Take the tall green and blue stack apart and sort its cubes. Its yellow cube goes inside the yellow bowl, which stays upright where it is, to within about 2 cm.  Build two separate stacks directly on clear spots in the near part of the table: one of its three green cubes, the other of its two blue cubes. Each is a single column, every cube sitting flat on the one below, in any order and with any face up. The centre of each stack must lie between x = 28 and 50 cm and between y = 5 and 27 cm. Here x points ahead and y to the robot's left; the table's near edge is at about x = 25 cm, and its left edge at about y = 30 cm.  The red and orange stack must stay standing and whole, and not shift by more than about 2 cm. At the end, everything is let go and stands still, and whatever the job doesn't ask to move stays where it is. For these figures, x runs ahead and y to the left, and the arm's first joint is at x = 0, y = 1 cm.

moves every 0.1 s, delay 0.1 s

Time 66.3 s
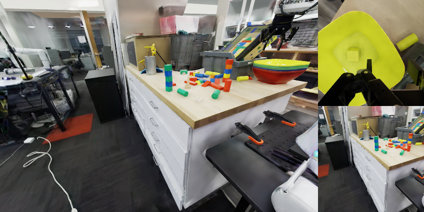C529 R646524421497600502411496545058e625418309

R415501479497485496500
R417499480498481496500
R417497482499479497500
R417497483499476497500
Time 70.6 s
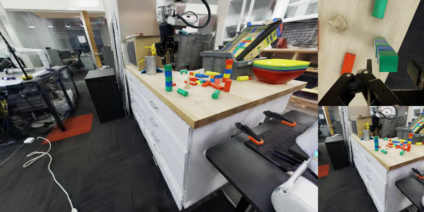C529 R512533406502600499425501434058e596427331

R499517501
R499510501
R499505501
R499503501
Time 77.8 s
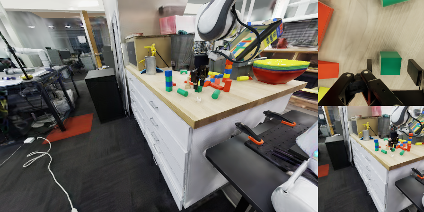C529 R552556400501600501425501434057e608421321

R500412496
R483426497
R466443499
R441465503497501502500
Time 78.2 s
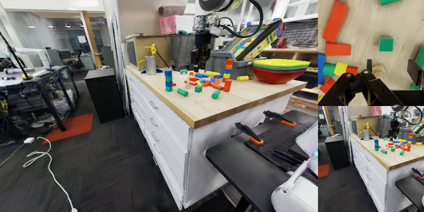C529 R549535401501600504426503433057e611419314

R422482508496503501500
R412495511495504501500
R409504516495504500500
R424509517495503499500
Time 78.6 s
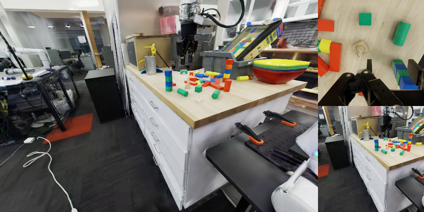C529 R525531403498600503426501433057e605422320

R439511516496503498500
R460511513496503498500
R475509508497503498500
R486505504497503498500
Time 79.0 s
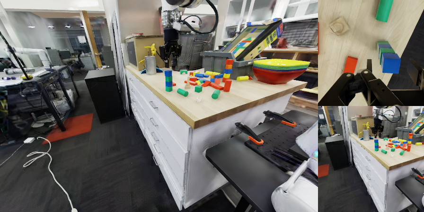C529 R514535407498600501425499433057e599426329

R492500501498503498500
R495497499498503498500
R496496497499502498500
R497496497499502498500
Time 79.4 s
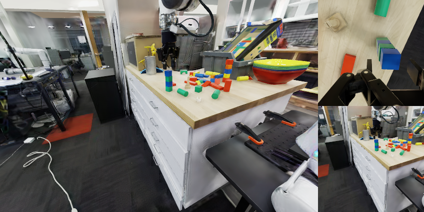C529 R513536408498600501425499434057e597427331

R497497496498502498500
R497497497
R498498499
hold
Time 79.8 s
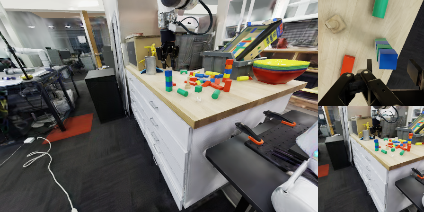C529 R512535407500600500424500435057e596427331

hold
hold
hold
hold
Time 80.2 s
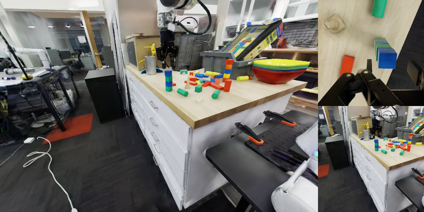C529 R512535407500600499424499435057e596428332

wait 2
R501509500501501500500
R500518500501502500500
R500524499
R499527500
R499522500
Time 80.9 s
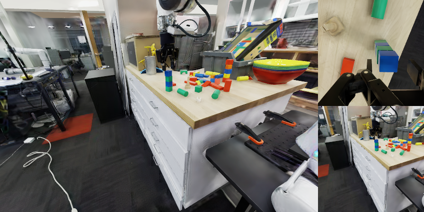C529 R512541407501600498423500437057e595429334

R500515500
R500508500
R500504500
R500502500
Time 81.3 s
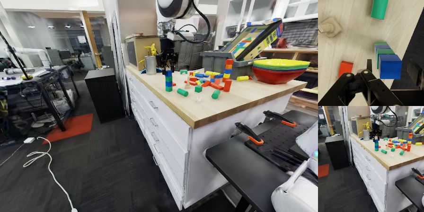C529 R512543407501600498423500437057e594429335

R501502500
R502502499502501501462
R502501499501501500462
R503499499500501500466
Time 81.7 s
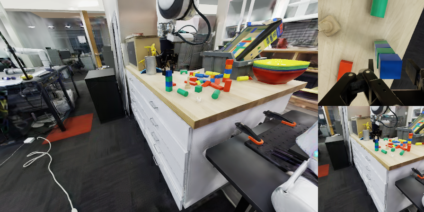C529 R511544407500600500422500437043e594429335

R502497499500500500477
R501497499500500500487
R501498499500500500490
R501499499500500500490
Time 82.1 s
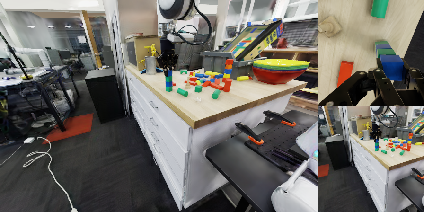C529 R512544407500600500422500437030e594429334

R500500499500500500490
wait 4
R502491495
R504481490
R515476467
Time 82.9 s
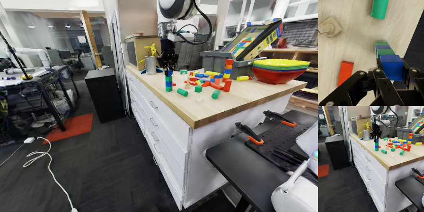C529 R512542406500600501422500437030e596428332

R525474444
R535480421498503500490
R542486408498504500490
R546492404499506500490
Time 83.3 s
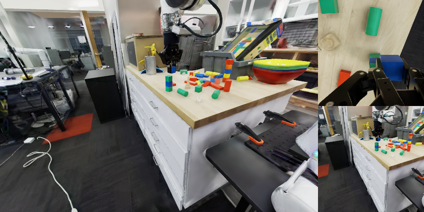C529 R518537390501600500422500438030e602423320

R548496405500508501490
R546510410501509501490
R544522415501510502490
R535542434501510502490
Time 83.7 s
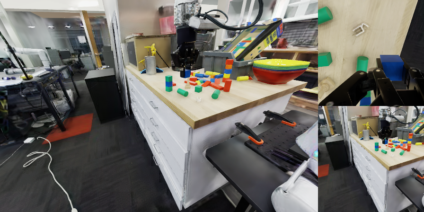C529 R530539363502600499417501444030e613419303

R527556452501510502490
R516557473501509501490
R507552486499508501490
R498541495498506501490
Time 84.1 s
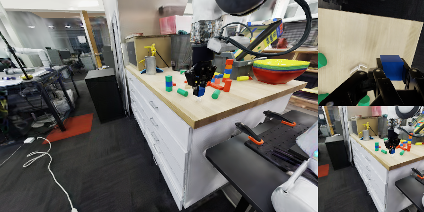C529 R539556350501600502412501452030e615418298

R493532500498504501490
R492524502
R492518503
R493512503
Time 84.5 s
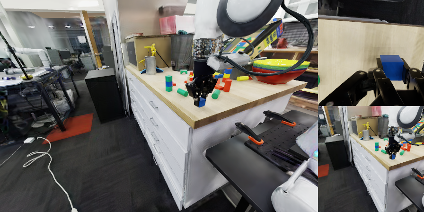C529 R538564350500600500411500454030e611419302

R494506503
R494503503
R494501503
R494501503
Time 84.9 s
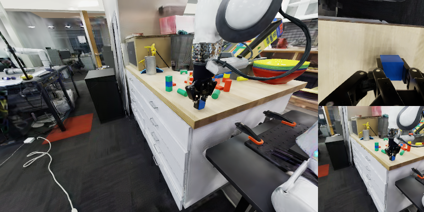C529 R538565350500600500411500455030e610419304

R494501503
R494501503
R494500502
R495500501
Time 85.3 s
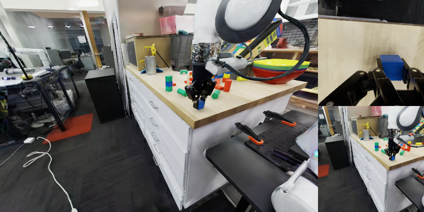C529 R537565350500600500411500454030e609419305

R497500500
hold
hold
hold
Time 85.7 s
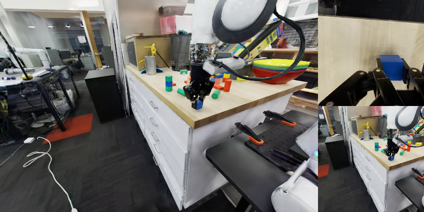C529 R536565351500600500411500454030e608419305

R502499500
R502499500
R502499500
R502499500
R502499500
R502499500
R502501500
R502502500
R502502500500500500528
R501502499500500500528
R501502499500500500527
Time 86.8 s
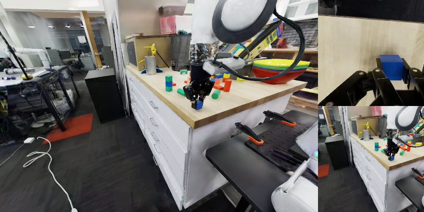C529 R536565351500600500411500454041e608419306

R501502499500500500516
R501502499500500500506
R501502499
R501502499
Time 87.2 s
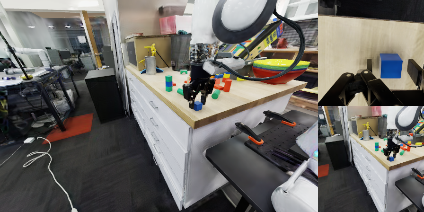C529 R537565350500600500411500454057e608419306

R501502499
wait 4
R499489501
R499478501
R499455501
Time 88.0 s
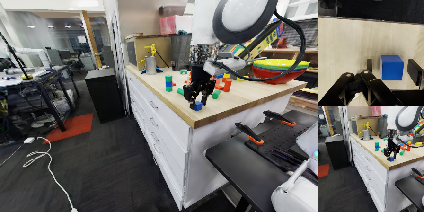C529 R537565351500600500411500454057e610419304

R500434500
R497427504
R494429507
R486445527498496501500
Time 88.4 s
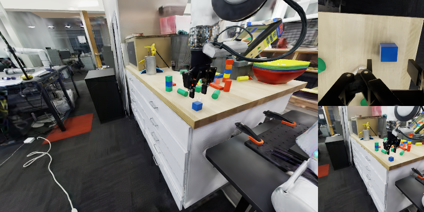C529 R536549354501600503410502456057e615418297

R477462545497494501500
R469479564496491500500
R464492578495489499500
R460502584495488499500
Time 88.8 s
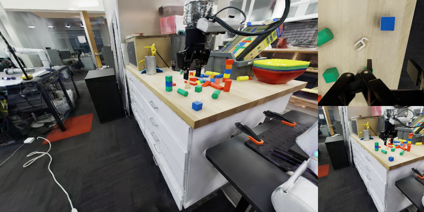C529 R530537368499600505412501452057e615419300

R457506586494487498500
R457508583494486498500
R457508581495486498500
R463509567496487499500
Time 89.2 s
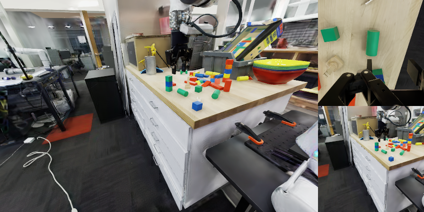C529 R520539393499600503418501443057e604422319

R469510554496488499500
R478510535496491499500
R484509521497493499500
R490505511497494499500
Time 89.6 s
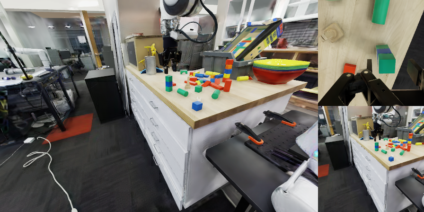C529 R513542406499600502421500438057e597427331

R495502505498495499500
R497499502498496499500
R499497501498496499500
R499497500498496499500
